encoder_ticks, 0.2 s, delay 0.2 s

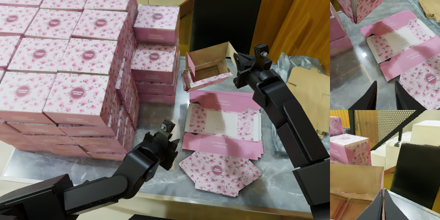R joints -36 23 34 -74 -37 8 12, 628 -119 277, 85 51 -13, 52 -85 1, 2. L joints 21 -30 -65 114 28 37 -44, 378 46 173, 69 -39 -61, -49 -87 1, 24. Camera 132 -3 834, 46 12 -88, 14 -99 -6
1641,2311,2436,1208,1629,2139,2189,2,2286,1712,1314,3347,2366,2471,1547,24

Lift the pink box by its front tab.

1636,2308,2426,1197,1631,2145,2190,0,2286,1712,1314,3347,2366,2471,1547,25
